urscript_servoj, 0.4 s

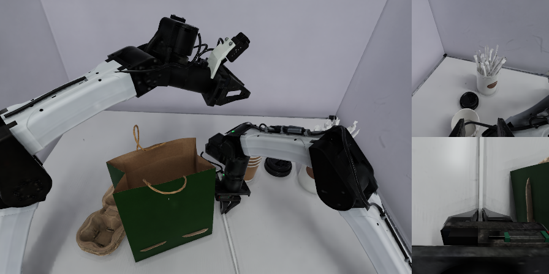R joints 44 139 111 -66 -16 32, 286 -51 15, -24 15 -96, -19 96 20, 4. L joints -44 119 128 -32 28 11, 367 -68 372, 26 -90 -36, -96 -28 0, 31. Camera -149 14 676, 75 -1 -66, 2 -100 3
servoj([0.7716, 2.4181, 1.9437, -1.1587, -0.2775, 0.5597]) # right
rq_move(243) # right
servoj([-0.7695, 2.0816, 2.2348, -0.5646, 0.4810, 0.1892]) # left
rq_move(168) # left

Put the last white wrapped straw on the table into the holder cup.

servoj([0.7692, 2.1638, 1.7443, -1.1295, -0.2022, 0.5670]) # right
rq_move(247) # right
rq_move(167) # left
